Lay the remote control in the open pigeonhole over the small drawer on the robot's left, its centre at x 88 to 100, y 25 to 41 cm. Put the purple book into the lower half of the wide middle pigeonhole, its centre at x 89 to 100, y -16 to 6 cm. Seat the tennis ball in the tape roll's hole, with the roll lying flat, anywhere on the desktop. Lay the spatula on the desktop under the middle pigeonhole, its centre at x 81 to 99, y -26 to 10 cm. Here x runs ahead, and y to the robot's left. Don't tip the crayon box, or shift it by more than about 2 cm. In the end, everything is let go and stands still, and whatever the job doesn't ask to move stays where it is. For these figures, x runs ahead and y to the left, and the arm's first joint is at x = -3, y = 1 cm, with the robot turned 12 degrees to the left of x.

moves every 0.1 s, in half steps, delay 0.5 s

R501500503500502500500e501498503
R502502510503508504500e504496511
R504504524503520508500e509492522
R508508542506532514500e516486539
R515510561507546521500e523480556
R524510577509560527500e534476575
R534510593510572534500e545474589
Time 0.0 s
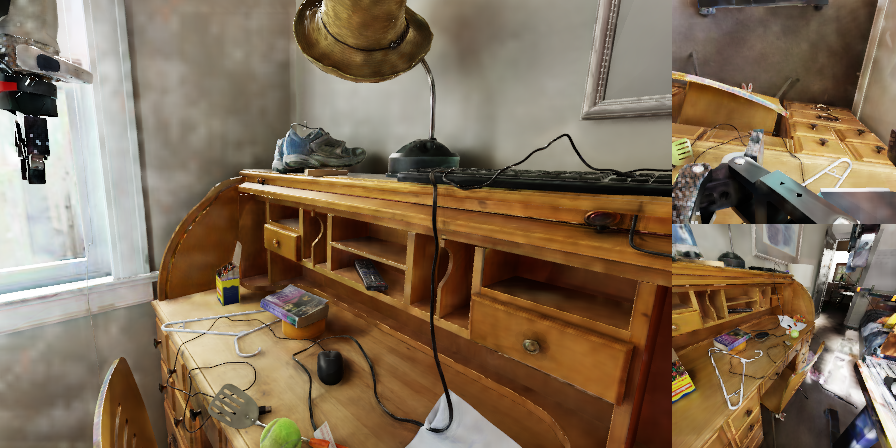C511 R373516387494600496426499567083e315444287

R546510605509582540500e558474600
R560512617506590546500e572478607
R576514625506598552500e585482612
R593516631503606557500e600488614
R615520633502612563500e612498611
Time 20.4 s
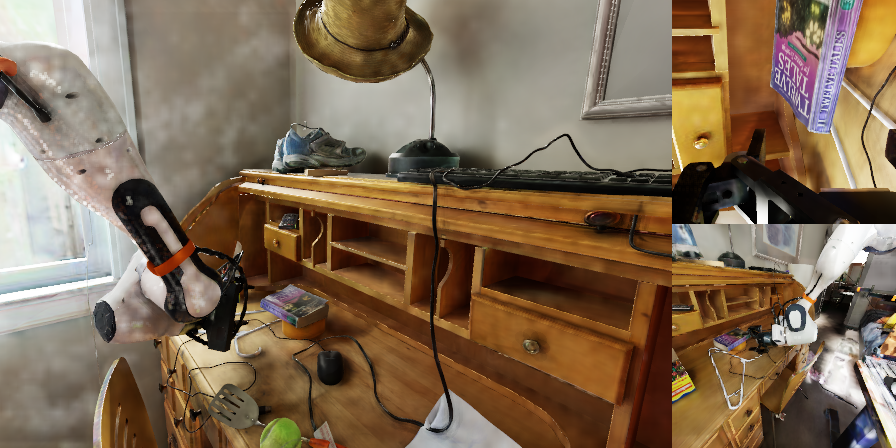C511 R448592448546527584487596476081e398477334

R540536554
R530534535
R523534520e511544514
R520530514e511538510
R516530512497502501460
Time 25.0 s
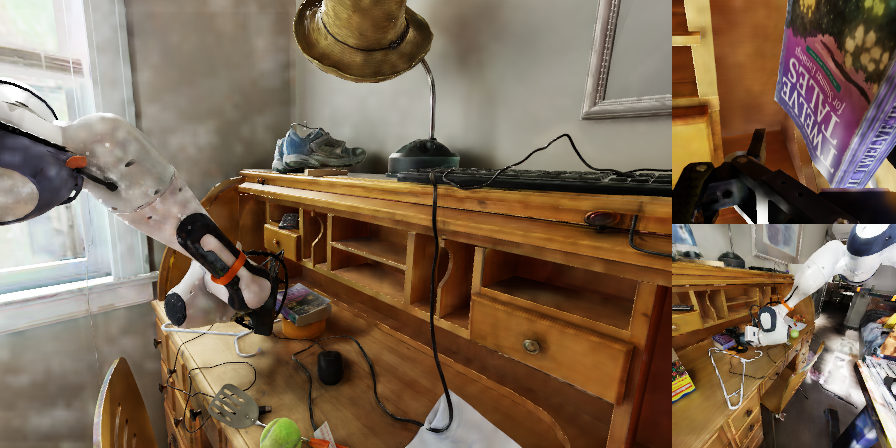C511 R463597473546526585488597477081e404499346

R498508499
R498506499
hold
hold
hold
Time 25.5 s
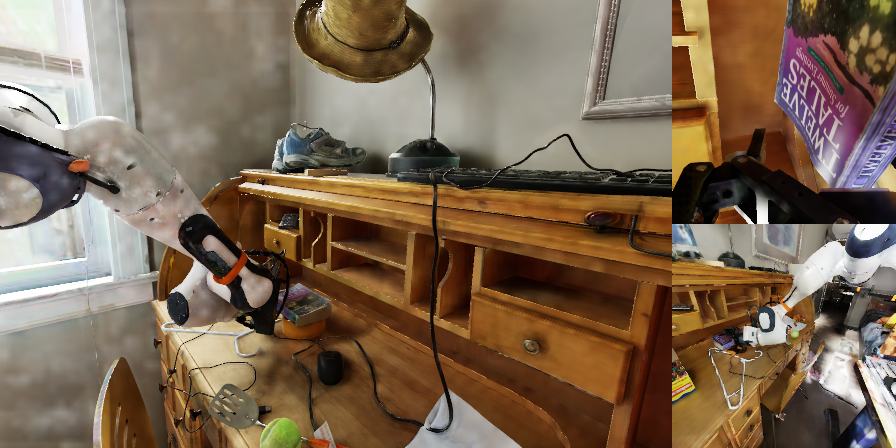C511 R464598474546527585487596477081e403500346

hold
hold
hold
hold
hold
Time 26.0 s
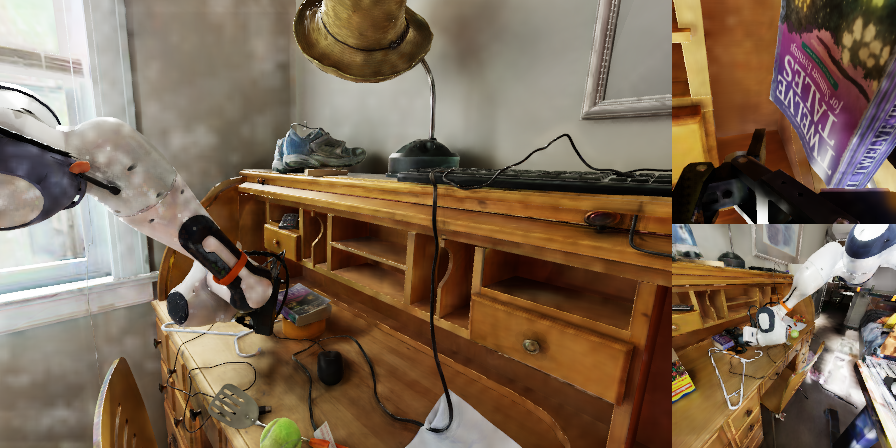C511 R463599474545528585487596476081e403500347

hold
R500490500503500499460
R502484501506500496460
R502478501512500495460
R501470503515500492460
R498468499518500491460
R495468497518498491460
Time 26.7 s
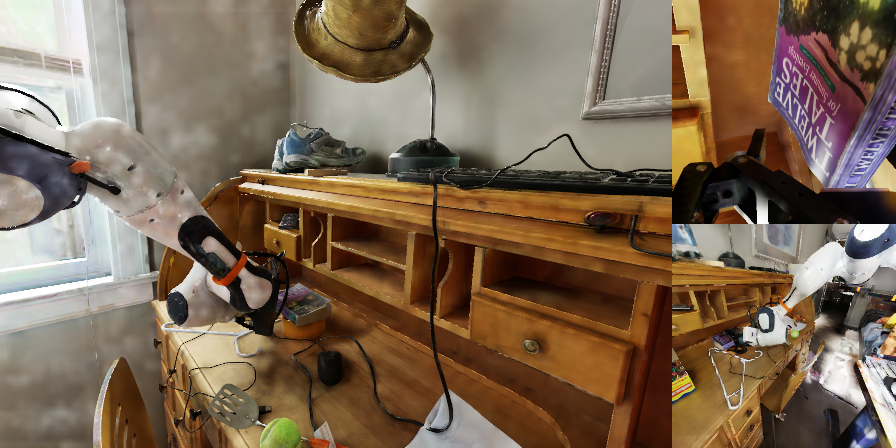C511 R463599474546528584487596476079e403500347

R492468494515498492460
R493466492512496493464e518498464
R490468493512496495466e518498464
R492468494510496494466
R491472496510496494466
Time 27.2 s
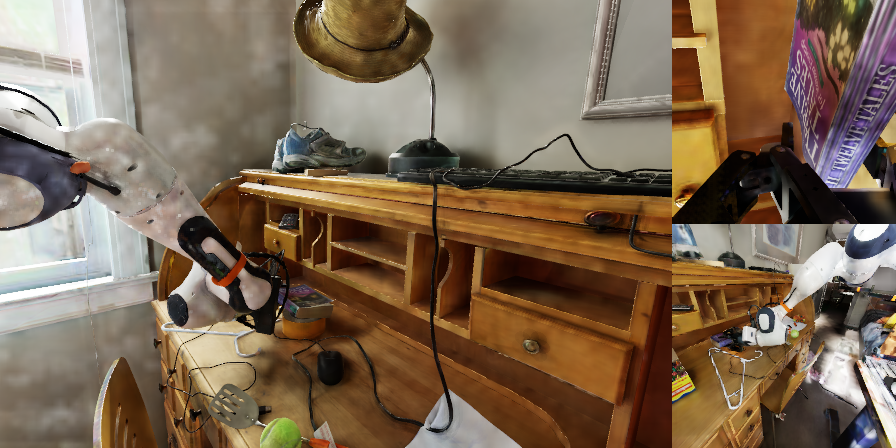C511 R464596475548523585489597480040e403500347

R490474497510496494490
R488474501509496495490
R488474501509494495490
R492478498506496496490
R496486496504498497490
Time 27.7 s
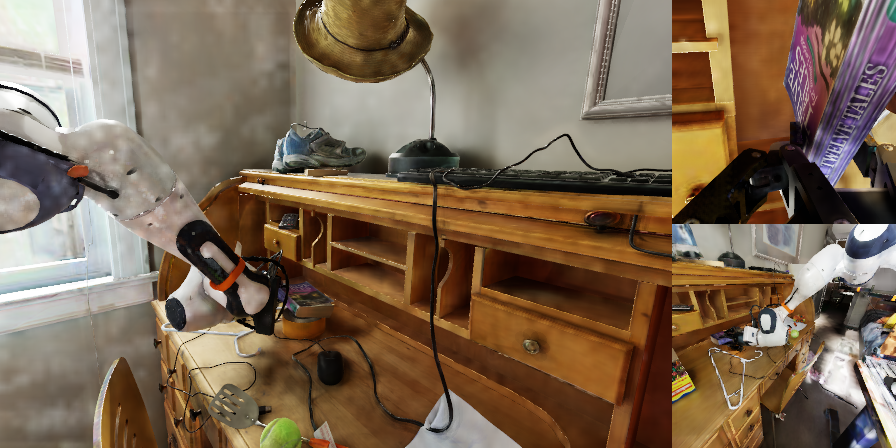C511 R465595474549520585490598483034e404501345

R497494496
hold
hold
hold
hold
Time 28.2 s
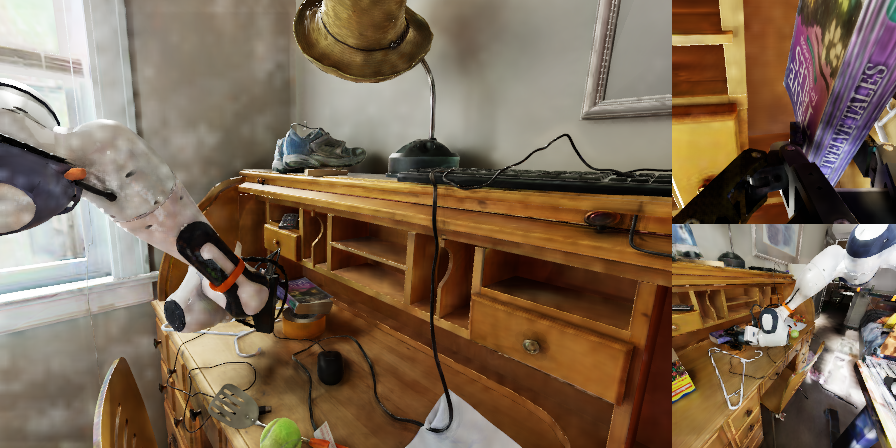C511 R464592474548516586492599486034e405500343

hold
hold
R492480485501498498490
R481460471501496498490
R476436437505486494490
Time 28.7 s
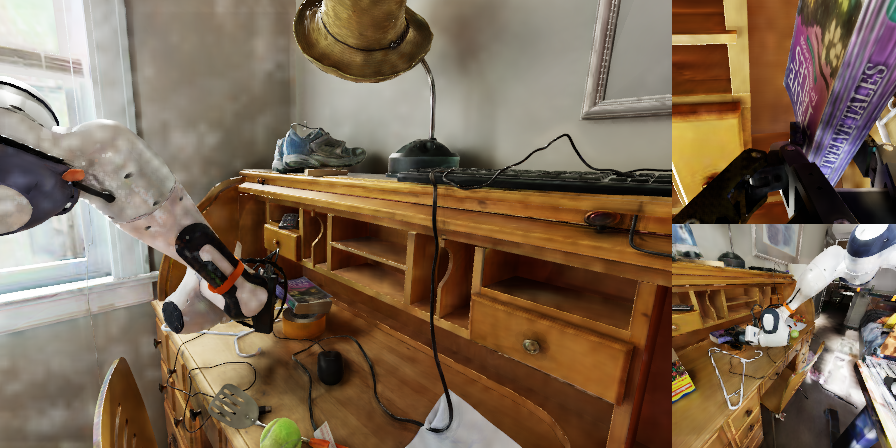C511 R463592474548515587492599487034e406499341

R474416404508476488490
R483412378512466486490
R489418361512460484490
R498426356513456487490
R503432359512456488490
R526442361511458492490
R550452364507460495490
R575464376503466499490
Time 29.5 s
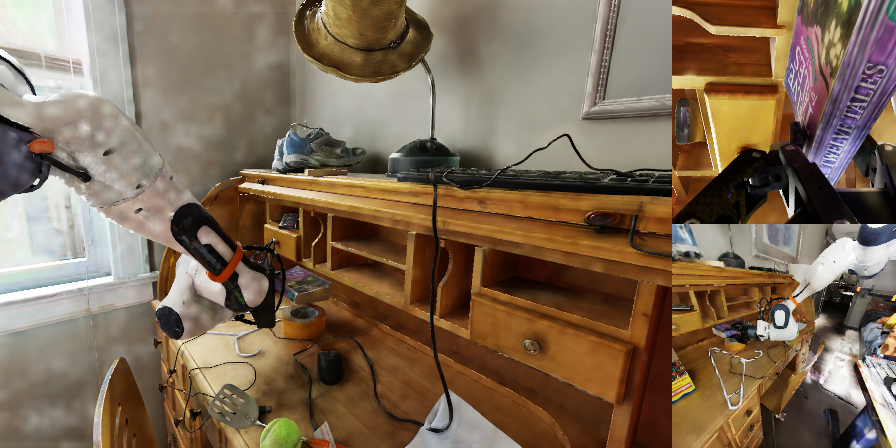C511 R461581464537508593503600491034e407492331

R594474392501470503490
R607480446500480504490
R614486492500486504490
R616494542500492504490
R615506575500494504490
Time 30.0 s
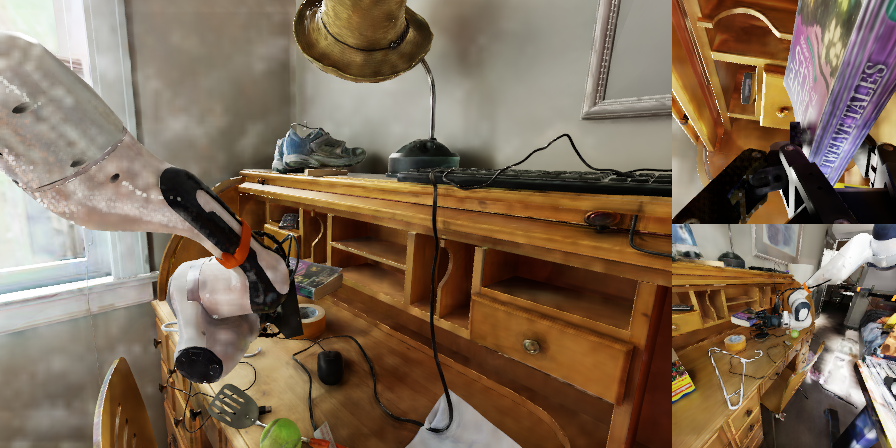C511 R466571437510497599515599501034e407485313

R617514592
R625520595
R630522589
R633524584
R616532564501506503490
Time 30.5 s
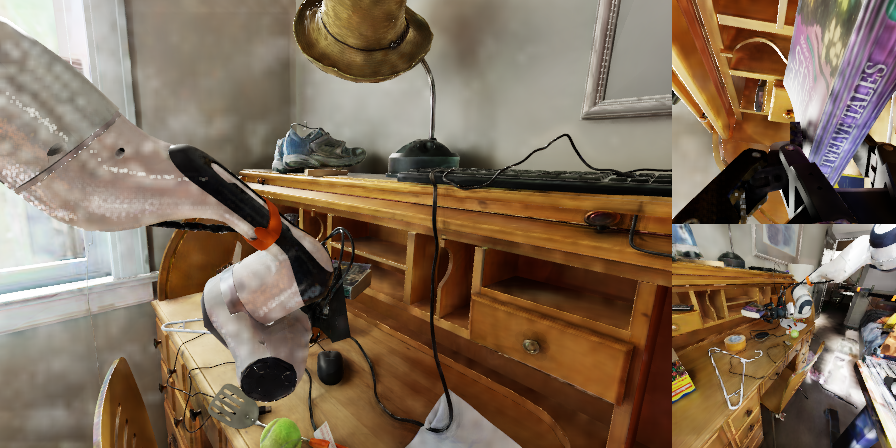C511 R482566427499498600515599502034e408488311

R595540547501506503490
R569540527501506503490
R550534511
R537524503
R530514499
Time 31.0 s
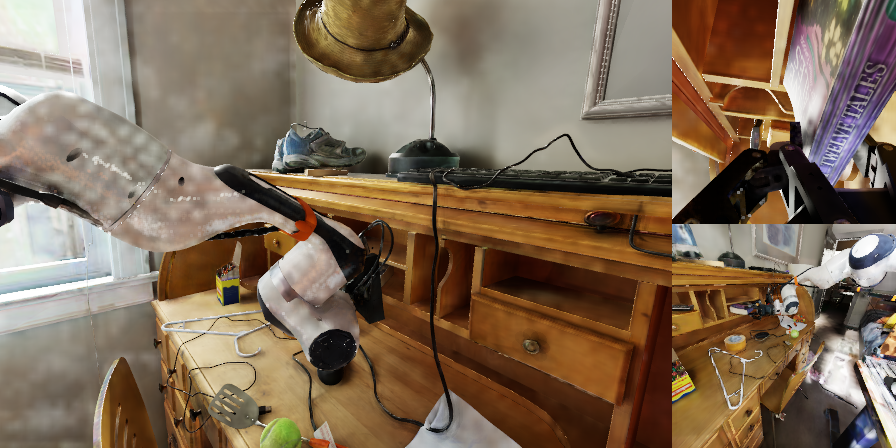C511 R498566442495498600514599502034e412504325

R523510498
R518510500
R515510501499502502523
R514510503499502502523
R514510503499502502523
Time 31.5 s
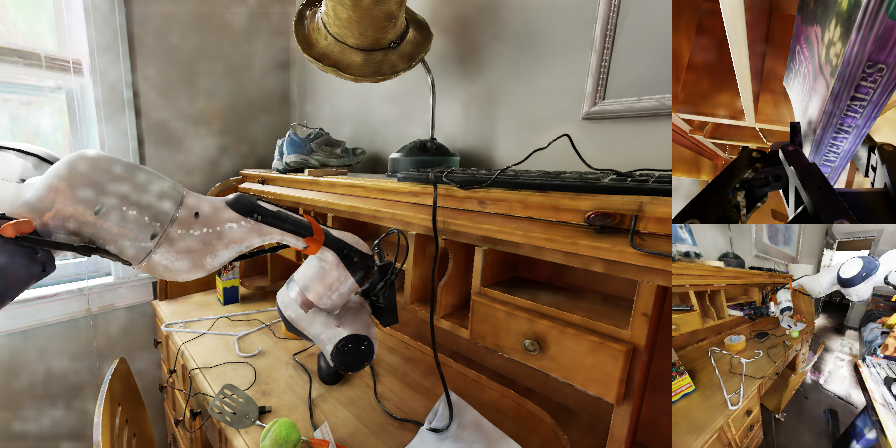C511 R505571447497498600514599502034e412518332

R515510501499502502517
R514514498498502504509
R513518497
R513520497
R513518497
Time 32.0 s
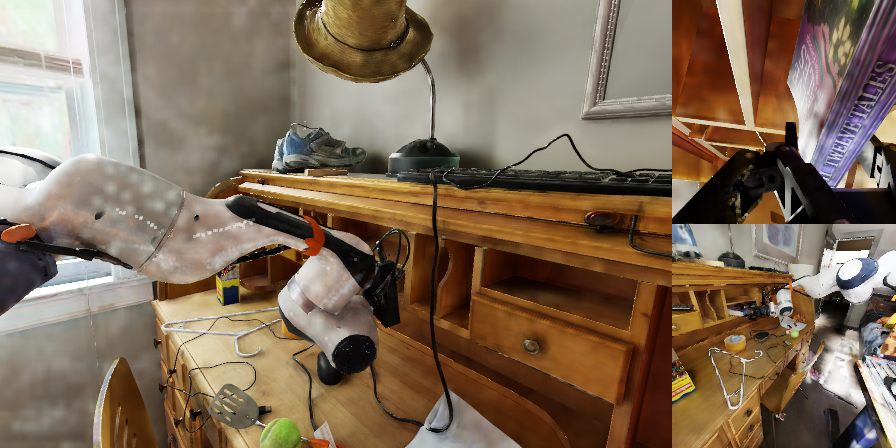C511 R506571448497498600514599503044e412520332

R509514500
R506506501
hold
hold
hold
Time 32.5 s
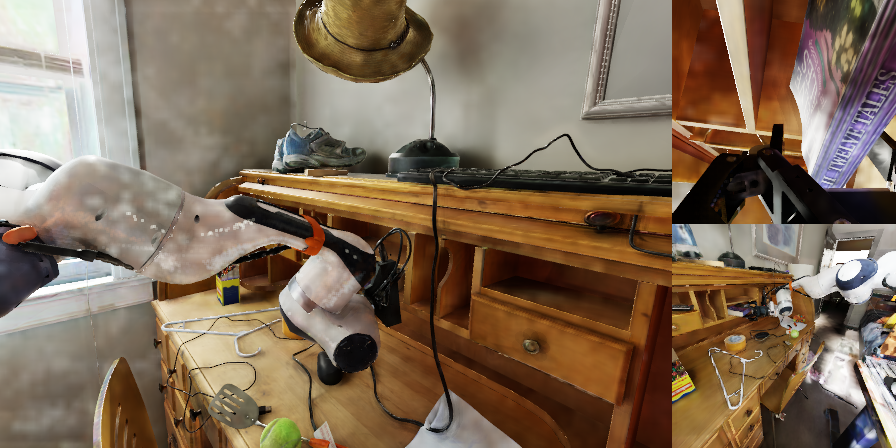C511 R507571448498498600514599502057e412521333

hold
hold
hold
hold
hold
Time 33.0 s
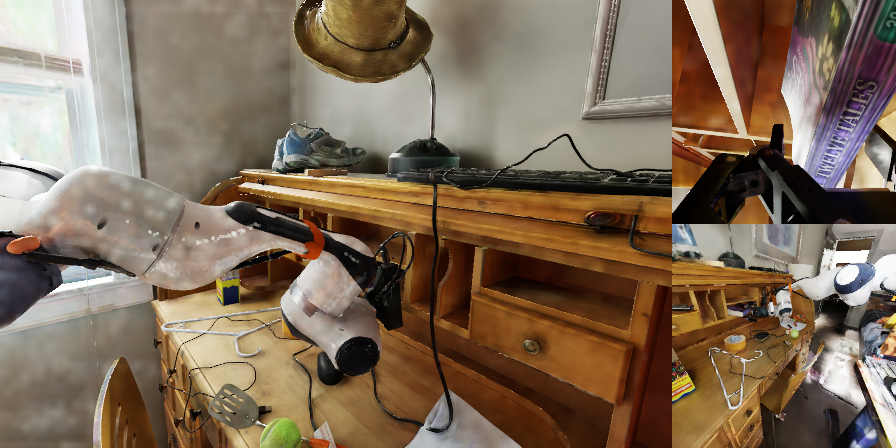C511 R508572448498498600513599502057e411523334

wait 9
R497500470
R500500442
R495502393496498494500
R491502357491496487500
R472508341477490471500
R452512340464484460500
R434516349452480449508
R421518358445476444508
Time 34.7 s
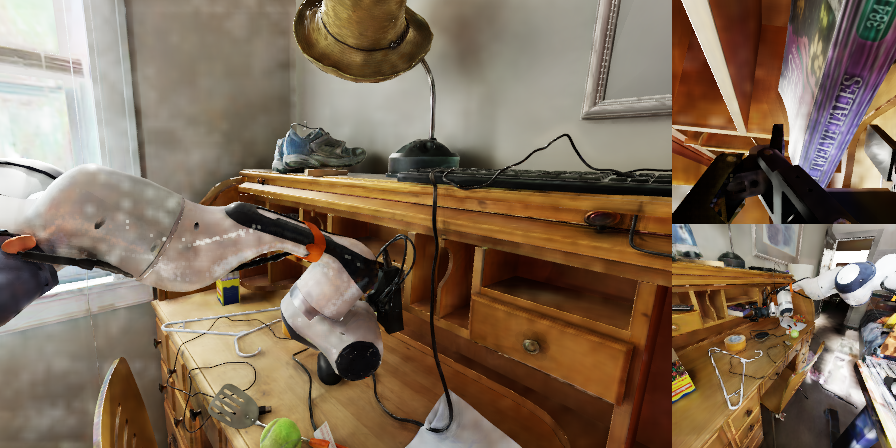C511 R508573444498498600512599502057e412521331

R416518363441476439510
R415520362440476437500
R418522359441478435506
R418522359441476435500
R418522359441476435507
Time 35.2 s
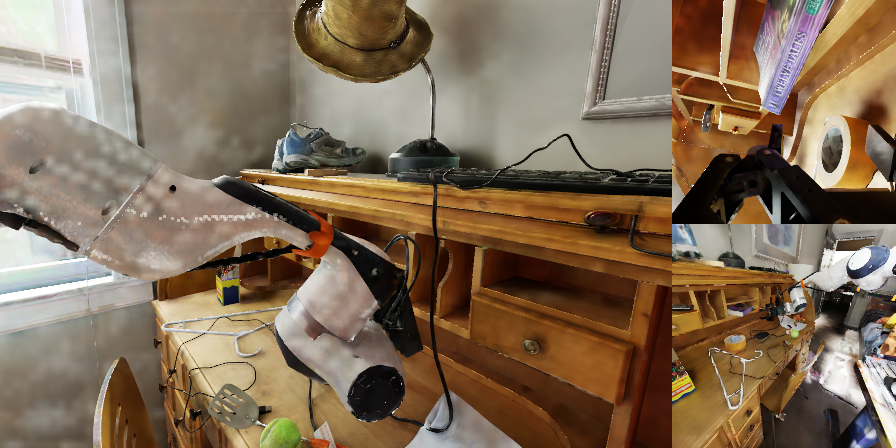C511 R506578415492516598531594487062e413505318

R418520359441476435500
R418520363441474435507
R420518364439472434500
R424514375443474438505
R429510387448474443500
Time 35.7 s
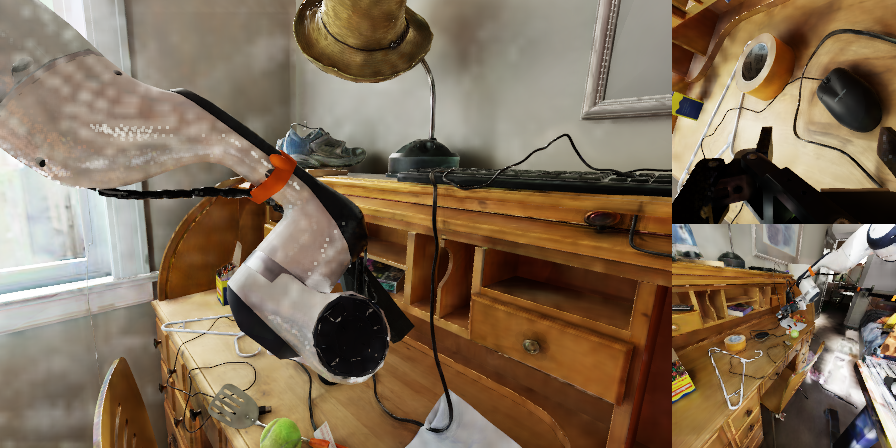C511 R495584387491553585565567465072e404480314

R442504415458478455500
R456500440469482464500
R473492473480488477500
R488488496490492484500
R499486511496494489500
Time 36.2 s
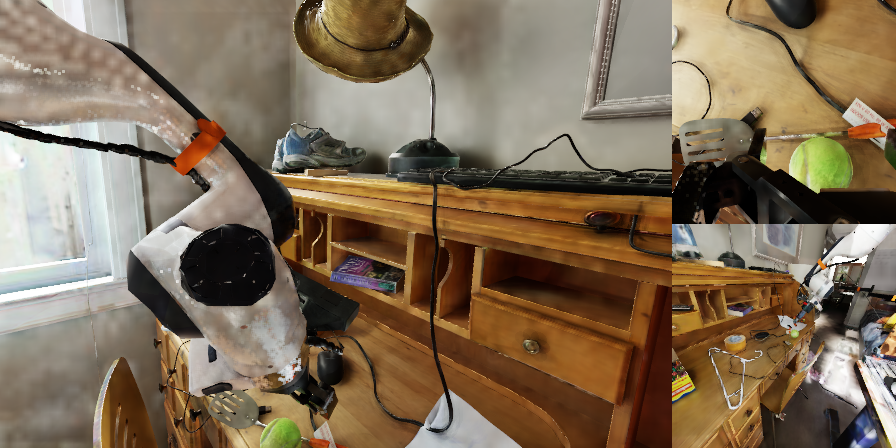C511 R485590359507580560588524458081e391462314

R505486516498496490500
R509488518500496491500
R509488518500496491500
R509488518501498494500
R506492514
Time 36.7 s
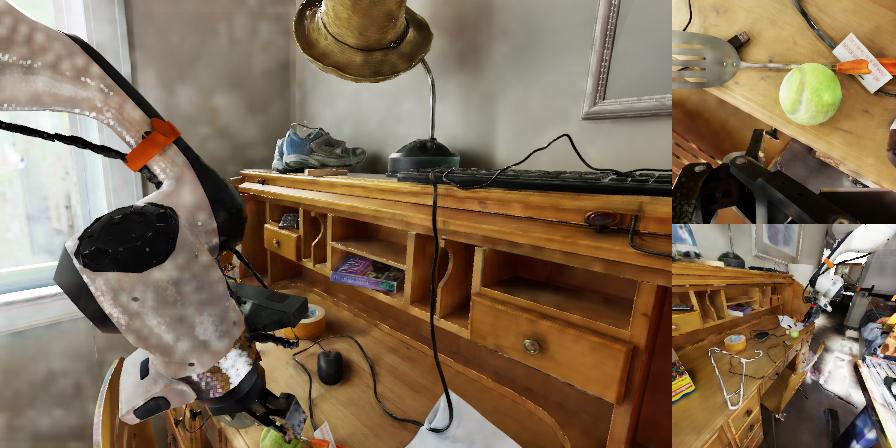C511 R477592347515587547593504463082e383456314

R503494508
hold
hold
hold
hold
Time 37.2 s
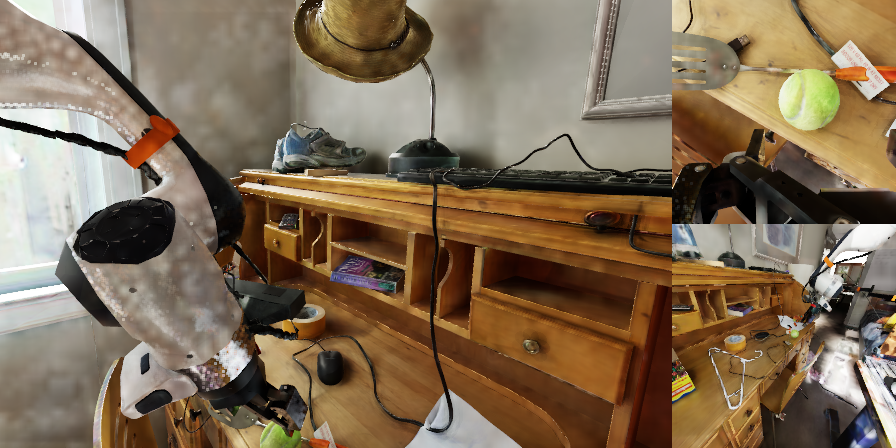C511 R478591349517587547594501465082e382455315

hold
R503520508
R507538517
R514562531
R518586545
R526594551
R534594553
R536578545
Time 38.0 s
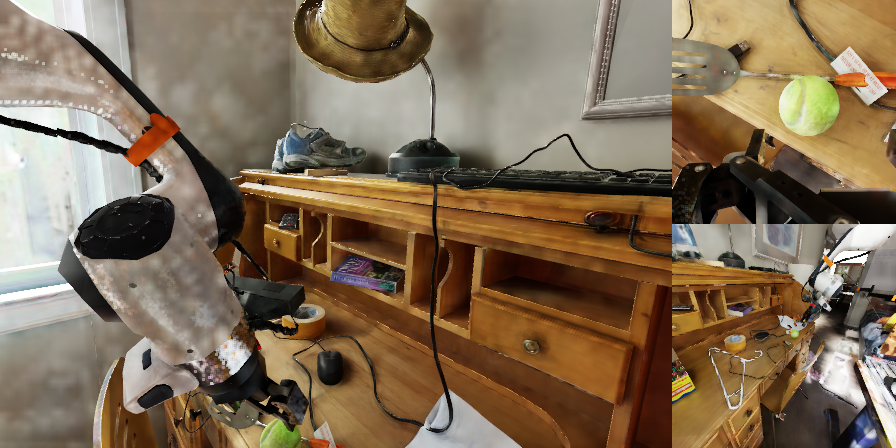C511 R478591350518586547594500465082e383455315

R538564537
R534542526
R530528520
R526518515
R524514514
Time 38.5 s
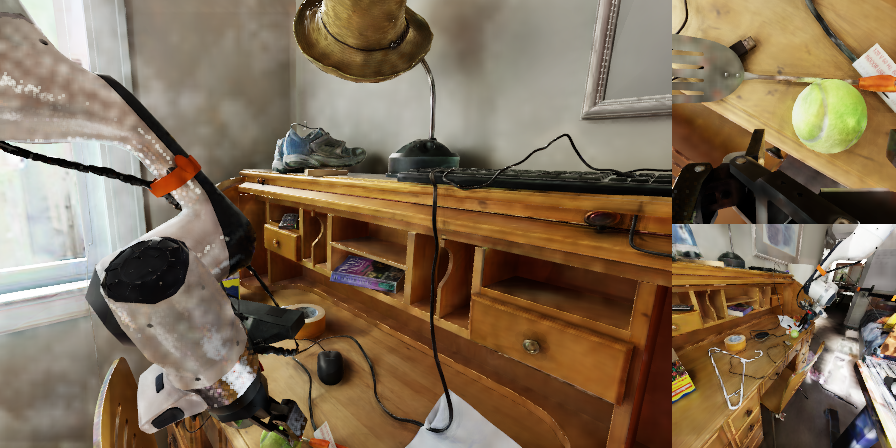C511 R477603356517587546594501465082e389461317

R522514515501500498460
R520516514501500498460
R517516515501500498460
R518514513501500498460
R518514513501500498460
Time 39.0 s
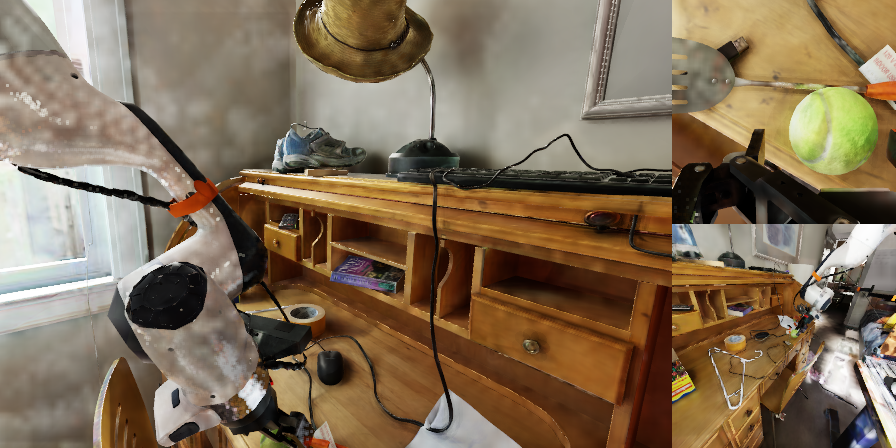C511 R479608358517587546594501465082e394466318

R516514512501500498460
R516514512501500498460
R514514512502500501460
R510514507
R504514504
